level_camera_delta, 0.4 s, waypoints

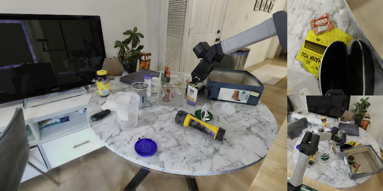R 307 319 803, 13 69 71, 74 41 -53, 26. Camera 433, 0 46 89, 100 0 0

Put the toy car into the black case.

R520529538497501500490
